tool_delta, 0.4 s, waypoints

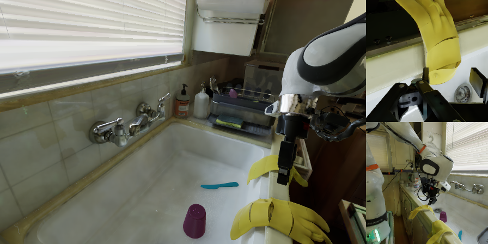R 288 310 348, -13 87 -48, -60 -45 -66, 58. Camera 401, 4 43 90, 100 -9 0

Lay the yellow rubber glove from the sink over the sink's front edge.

R500526437515499501529
